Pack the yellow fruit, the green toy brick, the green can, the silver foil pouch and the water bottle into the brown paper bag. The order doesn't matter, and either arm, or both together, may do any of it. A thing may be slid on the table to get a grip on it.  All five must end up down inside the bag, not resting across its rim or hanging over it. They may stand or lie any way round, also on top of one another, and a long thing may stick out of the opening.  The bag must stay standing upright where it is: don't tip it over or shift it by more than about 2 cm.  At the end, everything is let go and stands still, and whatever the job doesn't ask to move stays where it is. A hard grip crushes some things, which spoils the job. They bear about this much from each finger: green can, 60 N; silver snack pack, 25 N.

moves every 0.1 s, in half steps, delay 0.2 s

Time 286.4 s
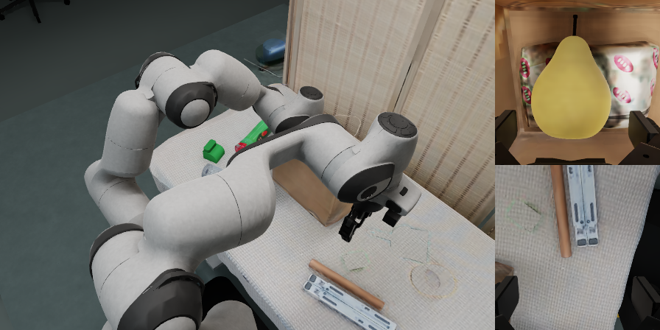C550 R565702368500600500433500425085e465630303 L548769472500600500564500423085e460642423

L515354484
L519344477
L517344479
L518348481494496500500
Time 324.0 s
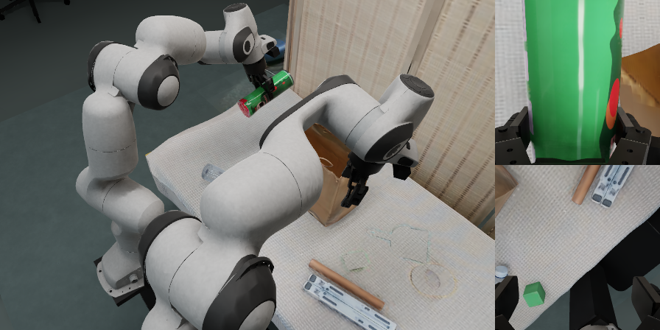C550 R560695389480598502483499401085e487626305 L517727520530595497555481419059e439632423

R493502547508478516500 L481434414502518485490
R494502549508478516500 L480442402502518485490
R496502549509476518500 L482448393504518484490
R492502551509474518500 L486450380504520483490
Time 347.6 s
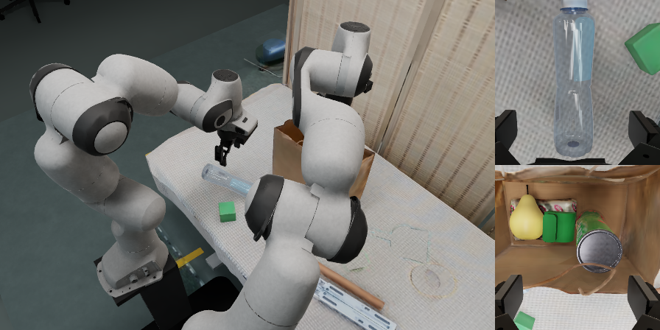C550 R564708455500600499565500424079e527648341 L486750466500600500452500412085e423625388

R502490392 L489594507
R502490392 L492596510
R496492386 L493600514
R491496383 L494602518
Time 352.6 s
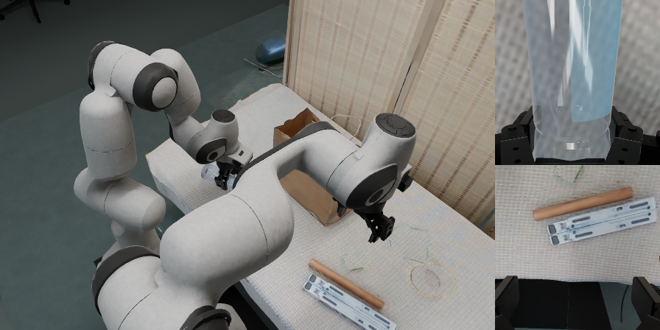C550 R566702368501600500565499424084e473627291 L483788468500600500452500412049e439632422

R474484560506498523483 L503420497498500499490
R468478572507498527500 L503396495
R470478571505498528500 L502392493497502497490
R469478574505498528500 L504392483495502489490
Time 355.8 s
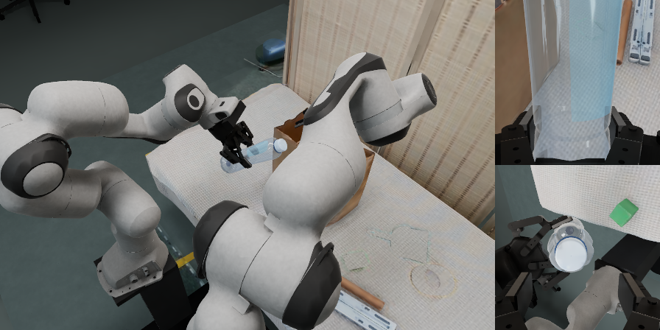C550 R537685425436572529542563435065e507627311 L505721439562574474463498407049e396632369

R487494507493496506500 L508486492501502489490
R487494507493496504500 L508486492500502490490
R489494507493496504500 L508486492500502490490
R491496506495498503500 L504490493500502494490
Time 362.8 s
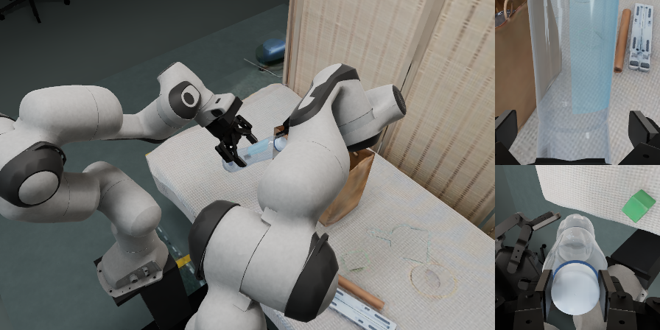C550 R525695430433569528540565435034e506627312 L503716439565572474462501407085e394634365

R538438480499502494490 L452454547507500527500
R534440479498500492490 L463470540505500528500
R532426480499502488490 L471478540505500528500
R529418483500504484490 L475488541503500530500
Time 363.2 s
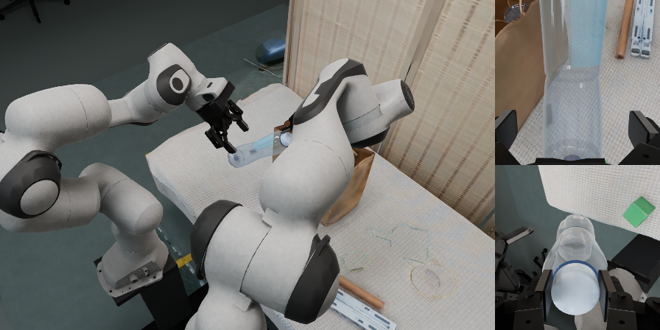C550 R530689431435570530540565436034e506627312 L496706445559578479462503407085e394636360

R527408485501506479490 L476494543504500534500
R520422481500506482490 L481498540501500529500
R531430490500508477490 L482498544501498531500
R543440500501510473490 L481500548501498531500
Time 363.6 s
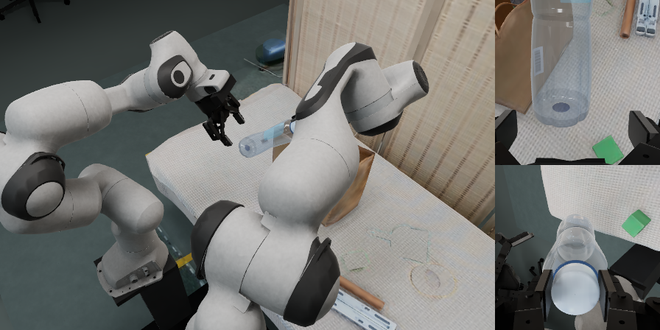C550 R536678432441573534544564438034e506627311 L494704448550585484462505408085e396636359

R556442511504512468490 L480500550502498534500
R566454527508514465490 L480498552502498534500
R571466538510514465490 L480498552502498534500
R569478545508514467490 L482498552502498532500
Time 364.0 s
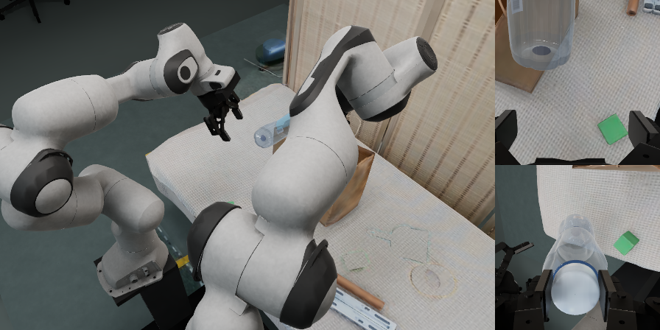C550 R542670434452579538550560438034e505627311 L492704452542590488462505407085e400634360

R567492553506512467490 L482498550500498533500
R569504561506512467490 L482498550500498531500
R568510567506510467490 L481498548500498531500
R555534563498508474490 L479498549501498531500
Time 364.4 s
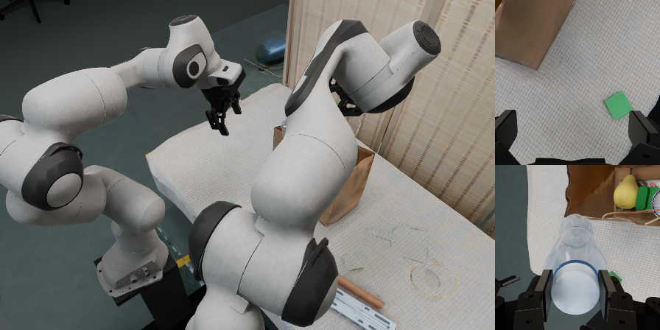C550 R554667440470584546556554438034e506627312 L491703457530595492462505408085e404632363

R543556557486506479490 L479498549501498531500
R531562548482504484490 L480496544500496527500
R526570547476502487490 L482496542500496527500
R524574546475502490490 L480496542500496527500
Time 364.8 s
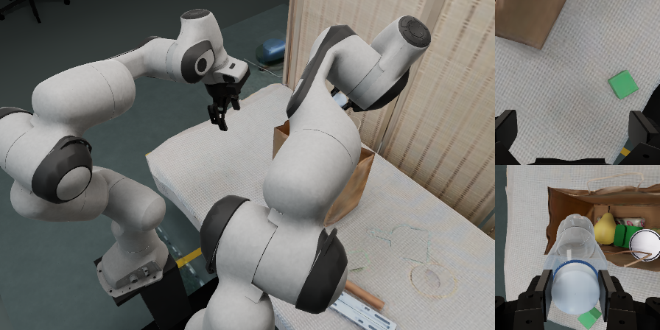C550 R564674448485589544562543434034e512630317 L489702462519598497461504408085e408630365

R520570540475502492490 L481498540498496525500
R527572532471502493490 L481498540498496523500
R535572524469502491490 L481498540498496523500
R538560519471504491490 L483500537499494521500
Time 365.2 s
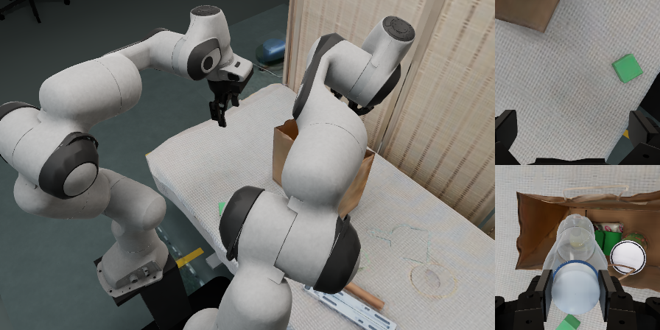C550 R567686453490594532564531430034e518635326 L488702465511599500461504408085e411629367

R546560509468504489490 L484500533499494519500
R552560501466504488490 L483500531498494517500
R543544498473504490490 L482498527496496516500
R544548493473504490490 L484498525495496514500
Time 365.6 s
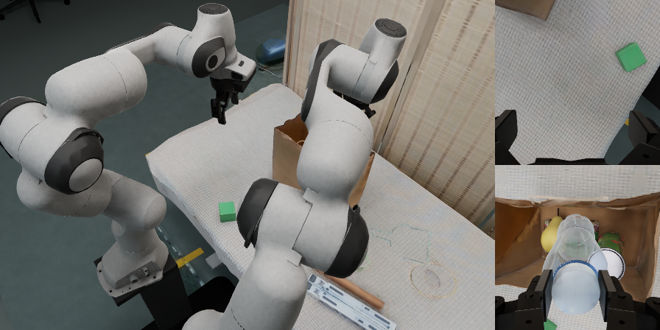C550 R573696454494598520565519427034e524641333 L487702467506600502461504408085e413629369

R544554485470504489490 L485498524495496512500
R533540484475504490490 L485500522495494512500
R524550490479504491490 L485502522495494512500
R517558494484504492490 L484502520495494512500
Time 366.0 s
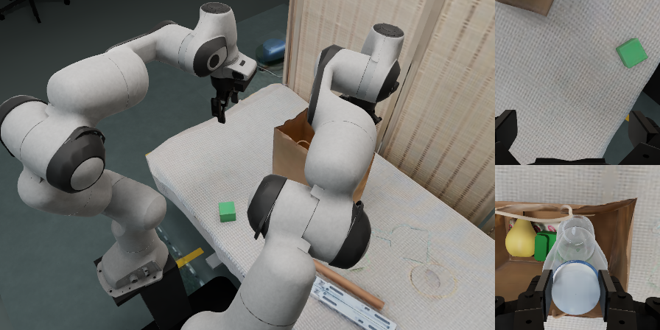C550 R579706453498600506566506425034e528648340 L487701467504600502461504408085e413628370

R509570494487502491490 L490500519496496507500
R504578493490502492490 L496500516497498505500
R501582496494502491490 L500500508
R498584492494504493490
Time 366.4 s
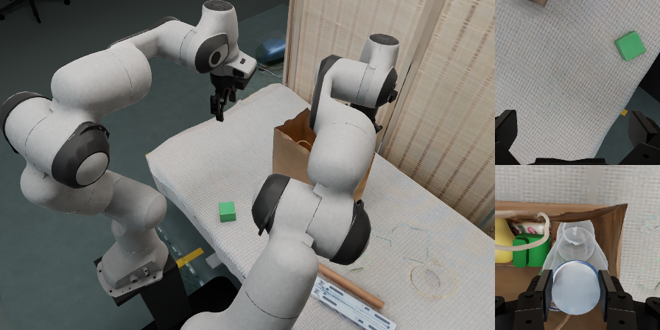C550 R582716452500600499566499425034e530653344 L485701470500600500462501407085e415628372

R498578490496504493490 L501500496
R498572490496504493490 L499498494
R500558490496502493490 L497498495
R500548490496502493490 L495498495
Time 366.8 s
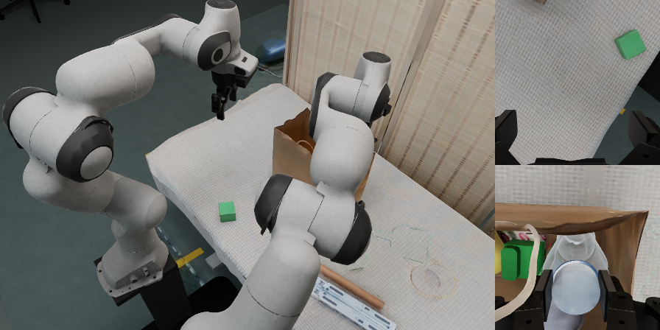C550 R582731452501600497566497425034e531655346 L486702471499600499463499407085e416627374

R500526490499502494490 L495498495
R498510492499504494490 L495498495
R498500492499504494490 L495498495
R498500490497504495490 L495498495
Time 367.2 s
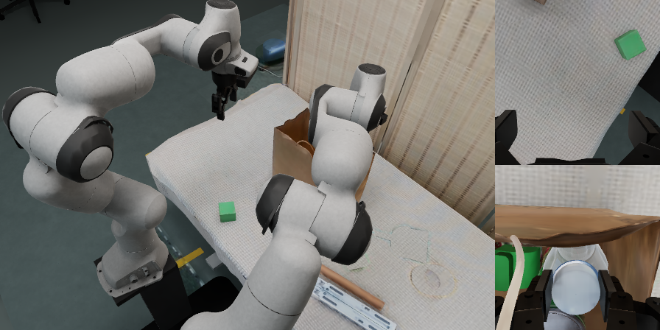C550 R582737452502600497566497425034e531656346 L486702471499600499463499407085e416627374

R498500490497502495518 L495498495
R498500490497502495518 L495500495
R498500490497502495518 L495502497
R500498490499502496510 L497504497
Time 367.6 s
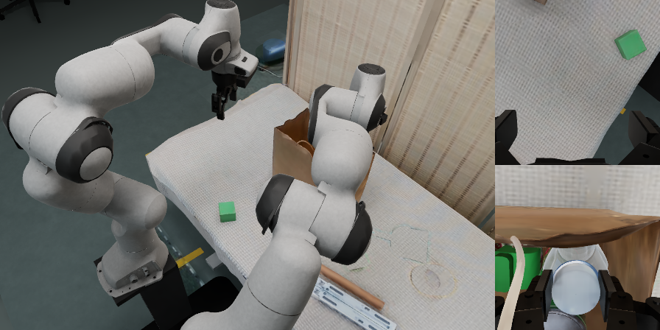C550 R582737452502600497565496424038e531656346 L486701471499600500463500407085e416627373

R501494489 L498504499
R502490491
R502490491
R500490494
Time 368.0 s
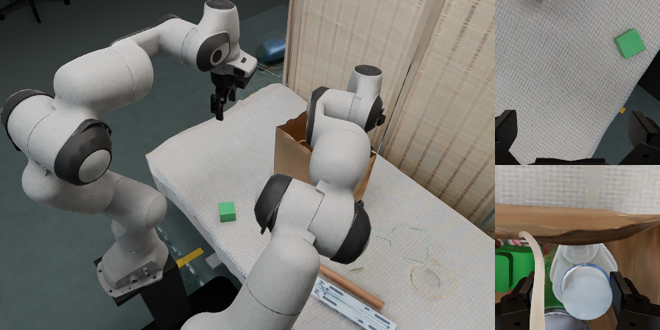C550 R582738452504600496565495424052e531655346 L485701470499600500463500407085e416627372

R501494498
hold
L504500501
R497484505 L504500501
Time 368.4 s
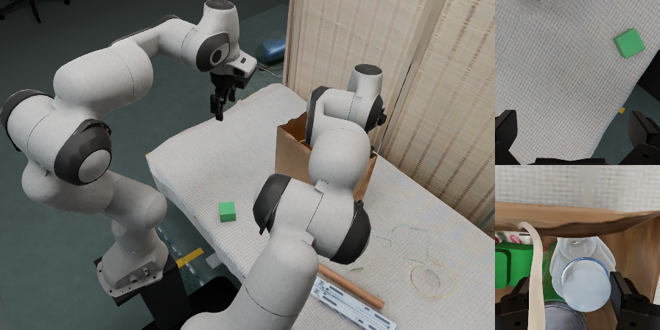C550 R582737451504600496564494424052e530654345 L485702470499600500463500407085e416627372

R497464505 L504500501
R495436505 L504500501
R493412506 L504500501
R489396507
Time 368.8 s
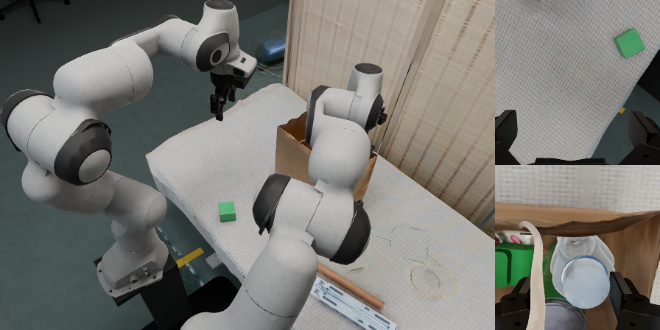C550 R582735451505600496564494424052e530653345 L485701470499600500463500407085e416627372

R484390508
R480398511
R457418502500498508533
R436438493502496510533
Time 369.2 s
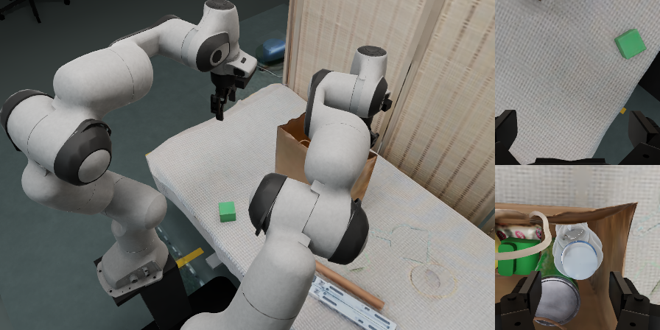C550 R582720450507600496564493423052e528651343 L485701470499600500463500407085e415627372

R422452486503498512531
R432468484502498510519
R435476477500500510507
R439484478500500510500
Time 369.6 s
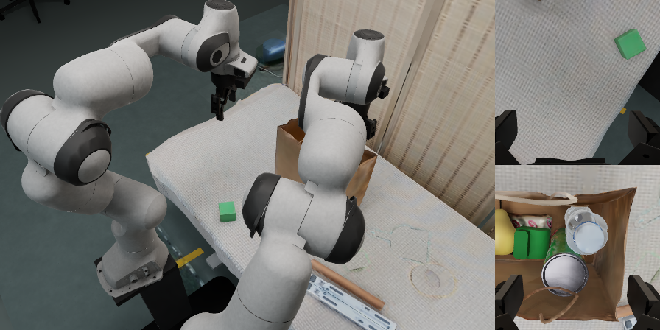C550 R576710450506600498565495424082e525647341 L485701470499600500463500407085e415627372

R444490481502500510500
R449492484502500510500
R456492488504500509500
R463492491504500507500
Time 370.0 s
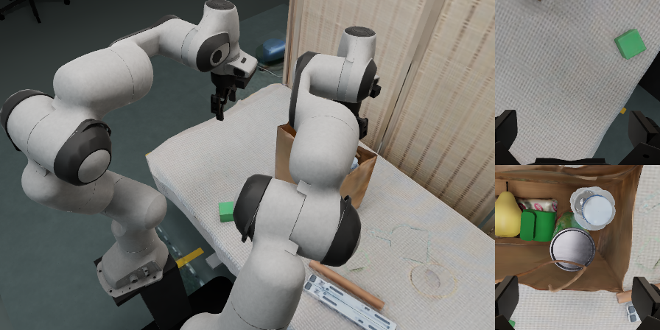C550 R569707447504600497565495424085e521643337 L485701470499600500463500407085e415627372

R467492494504500507500
R470492495504502507500
R468494498506502509500
R471494499506500509500
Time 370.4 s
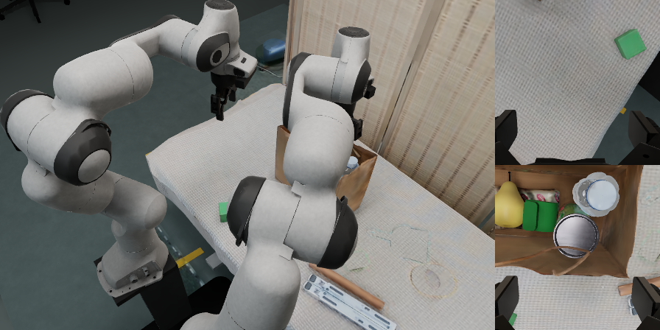C550 R565706445504600497565495424085e519640335 L485701470499600500462500407085e415627372

R475494500504500509500
R480494501504500507500
R484496504504500507500
R485498506504500507500
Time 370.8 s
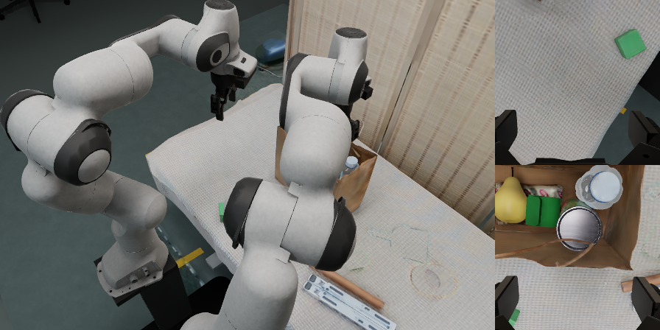C550 R563706444503600498565496424085e518639333 L485701470499600500462500407085e415627372

R487498505504500507500
R487498507504500507500
R491496504503500505500
R495496503
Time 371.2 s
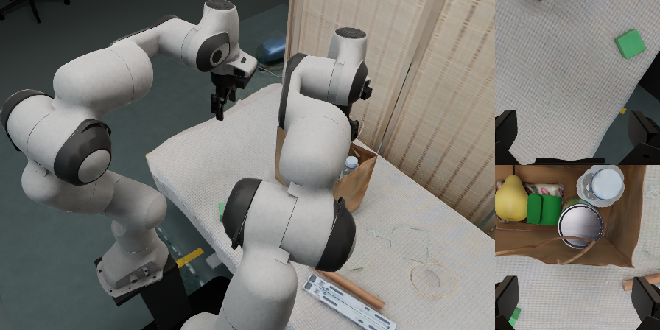C550 R562706444502600498565497424085e518638333 L485701470499600500462500407085e415627372

R497498503
hold
hold
hold
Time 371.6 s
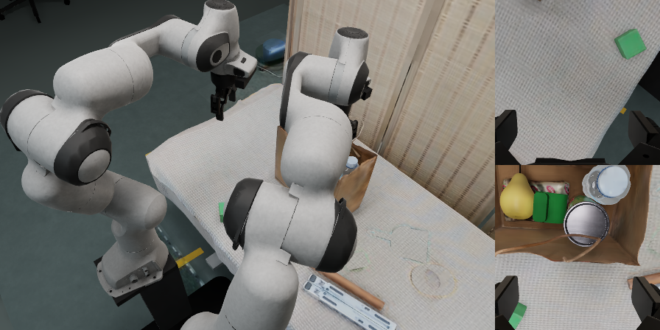C550 R561705445501600500565499424085e518638332 L485701470499600500462500407085e415627372

hold
hold
hold
hold
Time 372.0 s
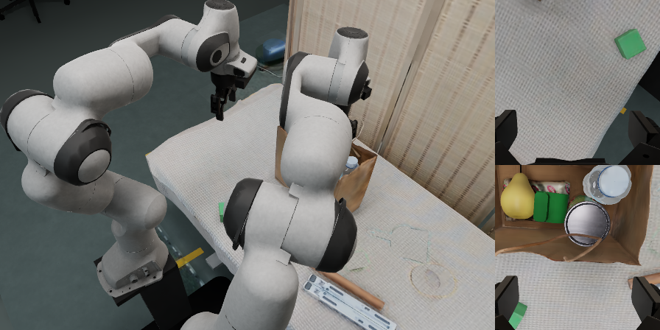C550 R561705445500600500565499424085e518638332 L485701470499600500462500407085e415627372

hold
hold
hold
hold
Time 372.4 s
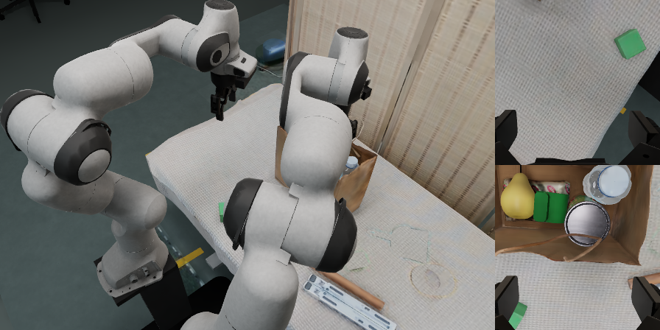C550 R561705445500600500565499424085e518638332 L485702470499600500462500407085e415627373

hold
hold
hold
hold
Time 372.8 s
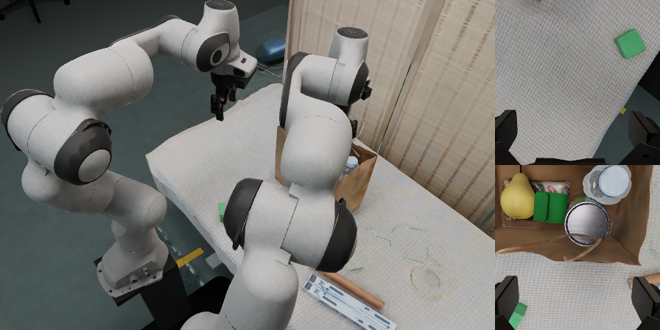C550 R561705445500600500565499424085e518638332 L485702470499600500462500407085e416627373

done
